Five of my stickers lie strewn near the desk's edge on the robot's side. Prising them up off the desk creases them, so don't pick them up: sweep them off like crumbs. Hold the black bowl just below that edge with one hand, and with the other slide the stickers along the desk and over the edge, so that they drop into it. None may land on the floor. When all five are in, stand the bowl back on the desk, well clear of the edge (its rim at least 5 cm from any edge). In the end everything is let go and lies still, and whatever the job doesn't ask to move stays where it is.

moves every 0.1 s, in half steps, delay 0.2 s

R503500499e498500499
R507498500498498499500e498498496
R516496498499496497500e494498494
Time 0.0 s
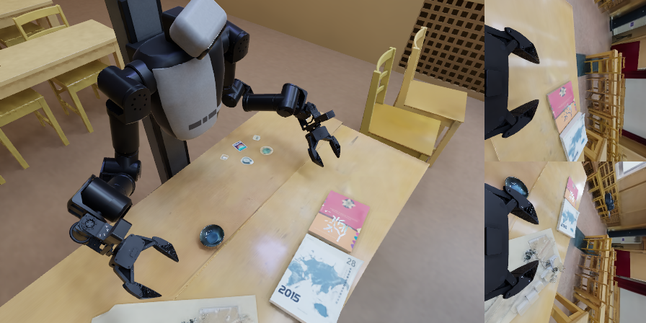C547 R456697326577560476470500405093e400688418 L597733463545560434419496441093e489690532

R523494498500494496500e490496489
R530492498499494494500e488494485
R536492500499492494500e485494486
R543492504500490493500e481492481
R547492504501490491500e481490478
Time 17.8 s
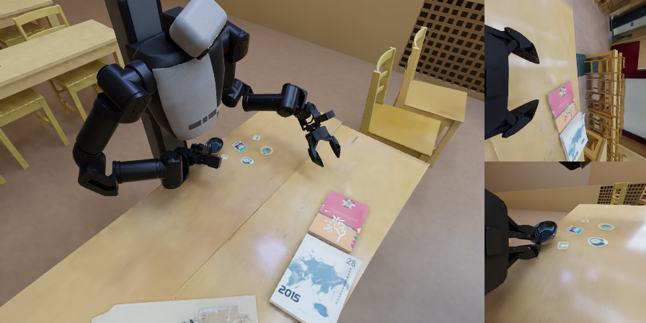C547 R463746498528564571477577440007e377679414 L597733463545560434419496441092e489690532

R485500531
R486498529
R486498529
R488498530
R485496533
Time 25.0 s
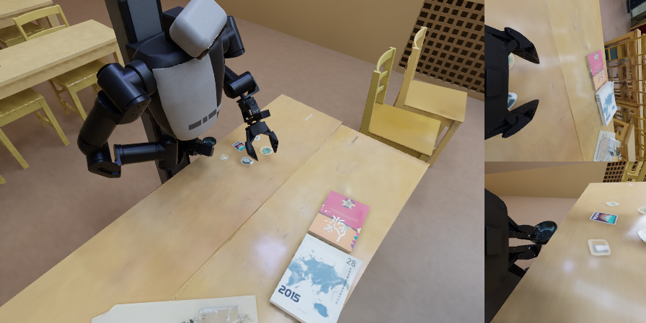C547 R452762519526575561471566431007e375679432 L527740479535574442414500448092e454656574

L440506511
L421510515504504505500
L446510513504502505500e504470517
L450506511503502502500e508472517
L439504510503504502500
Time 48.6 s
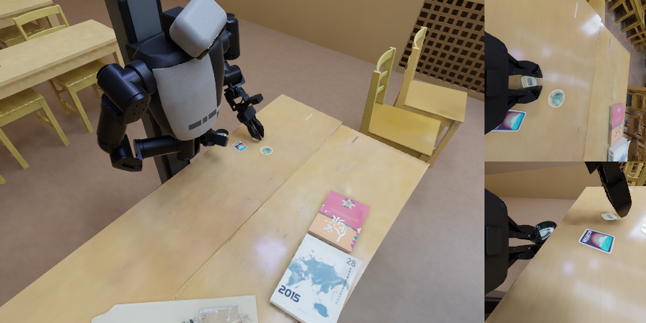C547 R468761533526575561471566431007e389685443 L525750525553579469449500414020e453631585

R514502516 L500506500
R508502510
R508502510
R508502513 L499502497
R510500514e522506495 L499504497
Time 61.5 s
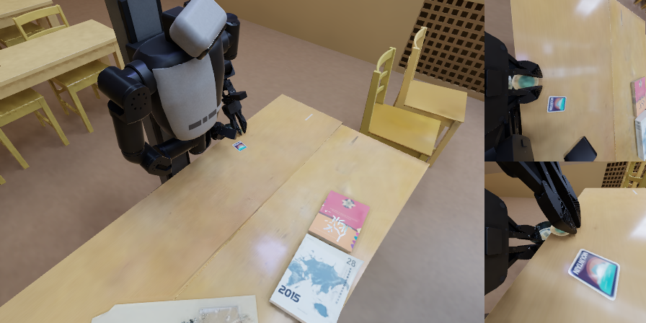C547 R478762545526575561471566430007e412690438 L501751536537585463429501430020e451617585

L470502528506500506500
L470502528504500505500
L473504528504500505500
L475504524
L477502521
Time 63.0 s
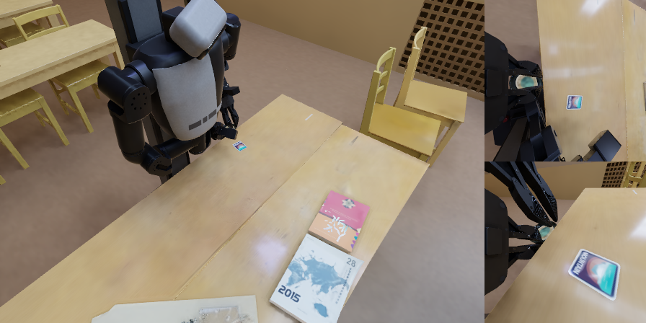C547 R478762545526575561471566431007e412690438 L490750547533588466429500430020e452610586

L504490498
L503492499
L504494498
L504494498
L505492496
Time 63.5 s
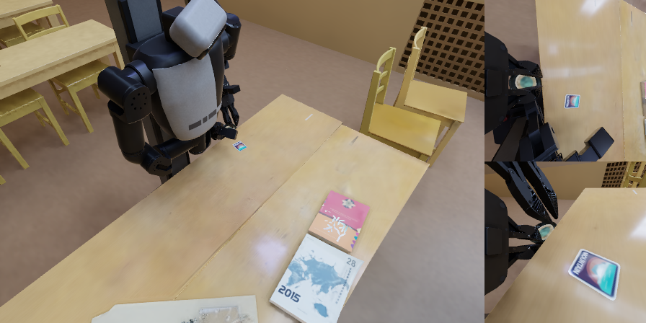C547 R478762545526575561471566431007e412690438 L491748546533588466429500430020e453608586

L506492499
L507492497
Re509500494 L505492496
Re509500494 L505492496
L504496498
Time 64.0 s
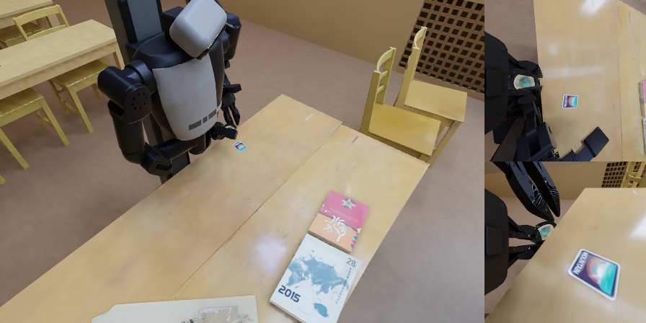C547 R478761545526575561471566431007e412690438 L492746545533588466429500430020e453606586

hold
hold
hold
hold
hold
hold
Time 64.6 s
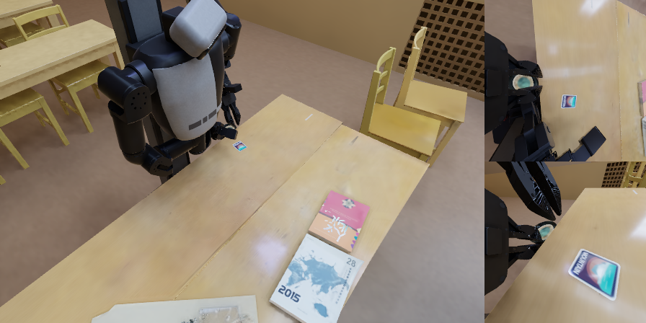C547 R478762545526575561471566431007e412690437 L493746545533588466429500430020e454606586

hold
R494502494 L502500489
R490502486 L505498477498502499500
R486502484 L509498468
R488500485 L509500468498502496500
R494498494 L507500478
R494498494 L504500479498502499500
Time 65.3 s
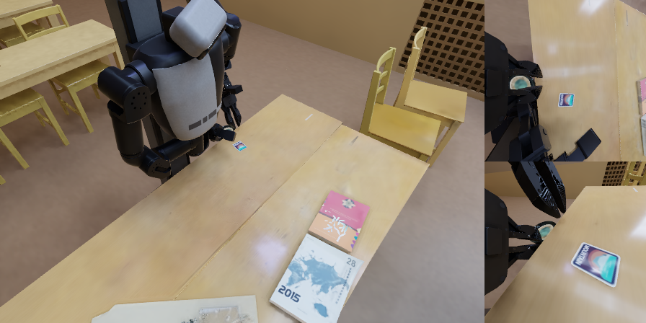C547 R475763542525576560471565430007e411691435 L494746541533588465428500431020e454607586

R494498491 L506500476498502499500
R490500486 L510498466495504497500
R490500486 L509500468
R490498489 L509500468
R490500489 L508498465497502498500
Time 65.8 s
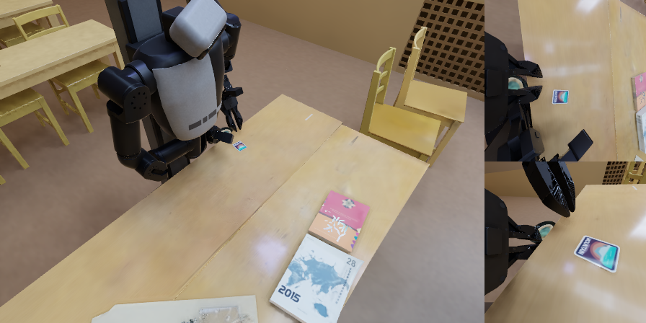C547 R473763539525576560471565430007e409690432 L495746536534586463427500432020e454609587

R490500489 L508498465495504497500
R489500488 L508500469
R490500486 L509500468497502498500
R490498489 L510498466495502497500
R490498489 L509500468495502497500
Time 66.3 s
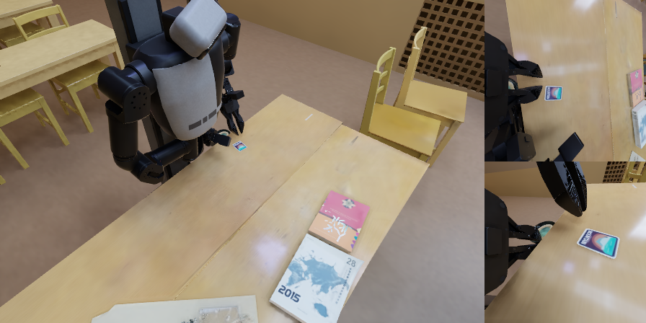C547 R469764536525576560471565430007e406690428 L497745528535585461426500433020e455613587

R492500490 L508500469498504496500
R490500489 L509500468
R490500489 L507498467497502498500
R492500490 L510498466495502497500
R496498495 L508500469
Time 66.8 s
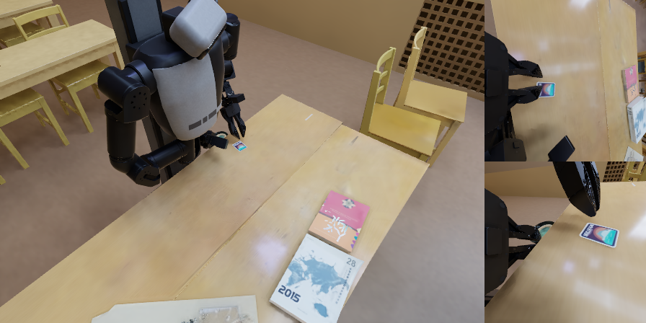C547 R466765532525576560471565430007e403690425 L500745520536583458424500435020e455617587

R500496500 L509498472497502498500
R503496502 L507498474
R503496502 L505500477497502498500
R503496502 L505498477
R501496503 L506498480498502499500
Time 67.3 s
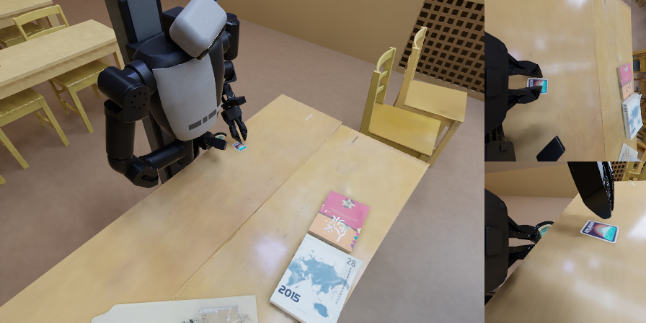C547 R466765531525576560471565430007e402689424 L501745515537582456423500436020e455621587

L506498480
L506500483497502498500
L504500486
L503500488
L501500487
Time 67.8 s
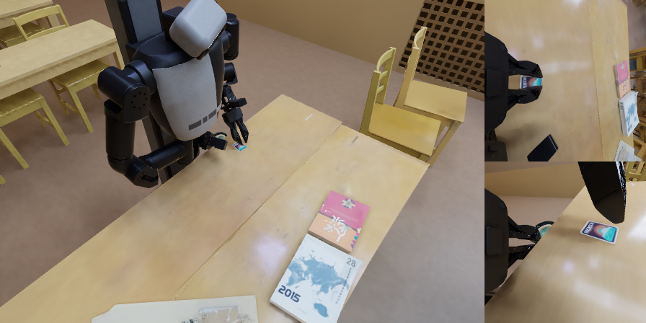C547 R466765531526576560471566430007e402689424 L503745511537581454423500437020e456623587

L503498488499502497500
L503500488
L503500488
L503498488
L503498488498502499500
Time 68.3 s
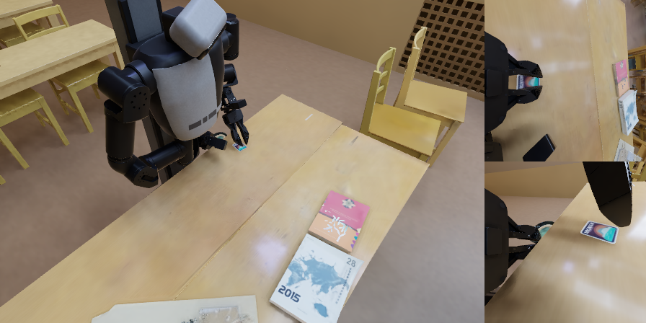C547 R466765531526575560471566430007e402689424 L503745508537581454422500437020e456625587

R499504497 L503500488
R499504497 L503500488
R499504497 L503500488498500499500
R501504498 L503498488
L503500492
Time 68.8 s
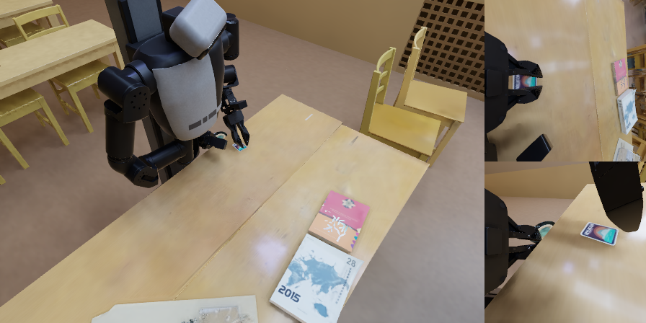C547 R466764532526575561471566431007e402689424 L504745506537580453422500438020e456627587

L500500496
hold
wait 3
L500518500
L499538502
L498532503
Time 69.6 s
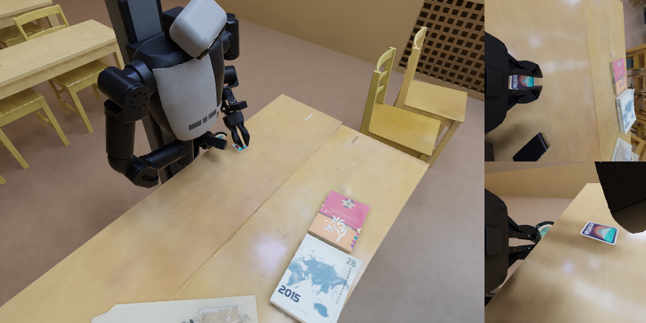C547 R466765532526575561471566431007e402689424 L504746505538580453422500438020e456628587

L500514500
L501506498
L498506499
L496506502
L495506504
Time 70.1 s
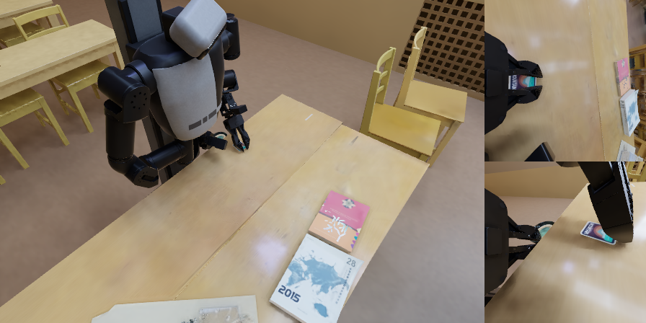C547 R466765532526575561471566431007e402689424 L504751505538580453422500438020e456632586

L483504520501498503500
L473504535504496505500
L467504543506490506500
L469504544507484504500
L467504543506482506500
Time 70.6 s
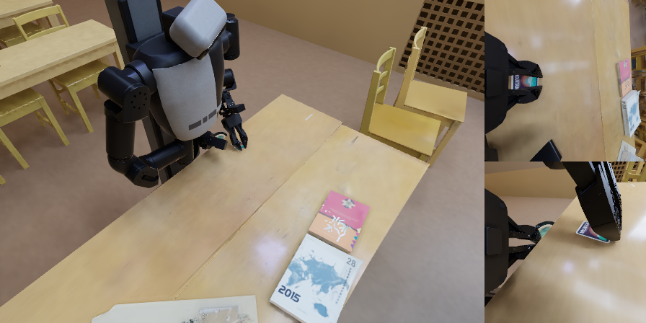C547 R466765532526575561471566431007e402689424 L501751509538580454423500436020e454629586

L463504543506480506500
L464504541506484506500
L460504536505488508500
L459504538506492506500
L456504538506496506500e511476509
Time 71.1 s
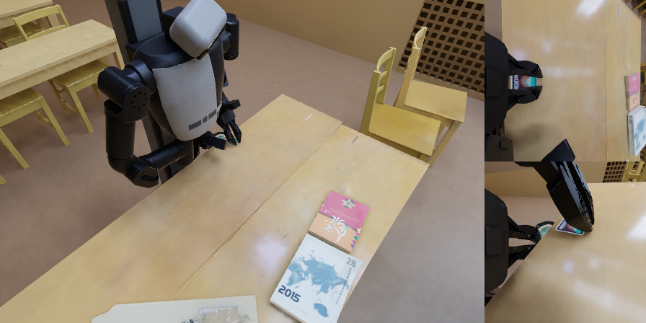C547 R466765532526575561471566431007e402689424 L494751519541584464434500425020e448623583

L457504537506500506500e518478512
L457504534505502508500
L456504536506502509500
L454504537507502507500
L456502536504500505500
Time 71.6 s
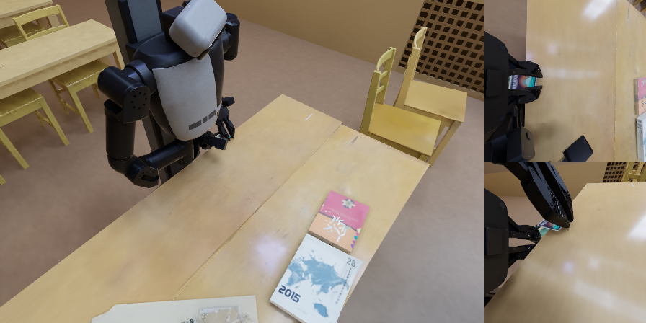C547 R466765532526575561471566431007e402689424 L486751526539586467436500423020e449618584

L459502533
L472502525
L489490510e513484506
L504474498e518476509
L511470490
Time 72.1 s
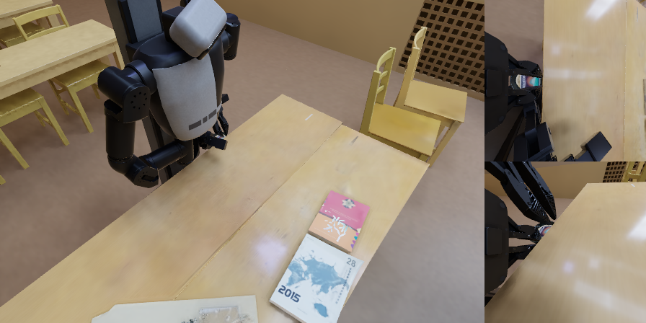C547 R466765532526575561471566431007e402689424 L478751533536588470436500423020e448614584

L515476491
L510486495
L504494500
hold
hold
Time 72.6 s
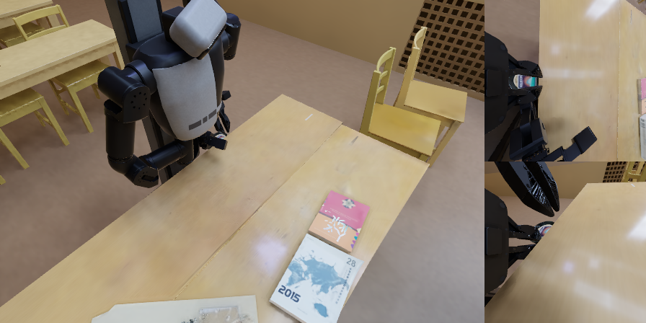C547 R466765532526575561471566431007e402690424 L480746531536588469436500424020e451610585

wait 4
R501500498497496498495 L509496504
R501502498496494495495 L521492509498504499500
R503502499495494492495 L527488510497506498500
R501500503495492492495 L525490509
R501500503496492495495 L523490508499502497500
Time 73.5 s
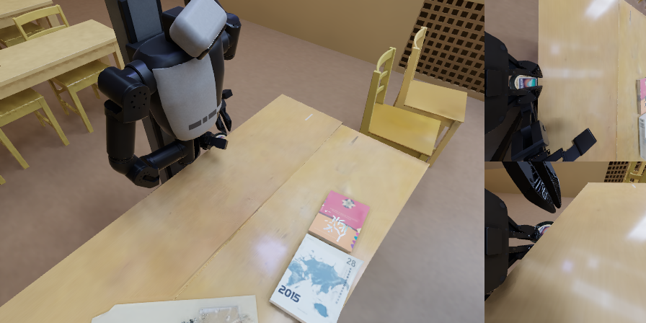C547 R467765531526576559474565428007e403690424 L483745532536588468434500424020e453608586

R502500501496494495495 L525488509498504496500
R503500499496494495495 L526488512
R501502498496494495495 L525490514498504496500
R504502498497496493495 L525488509
R504502498497496493495 L525490514498504499500
